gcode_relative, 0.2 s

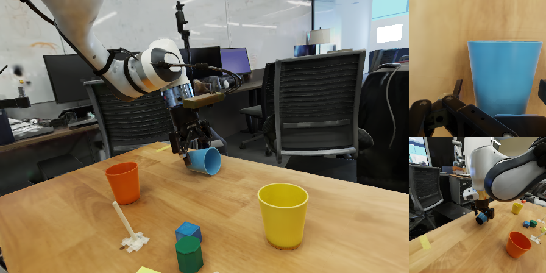R 701 96 35, 5 -25 -97, -98 -20 0, 88. Camera 299 -441 291, 60 75 -27, 75 -65 -12

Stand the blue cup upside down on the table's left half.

G91 G1 X-1.2 Y1.5 Z-2.9 A-8.7 B-1.8 C0.0 S88.4
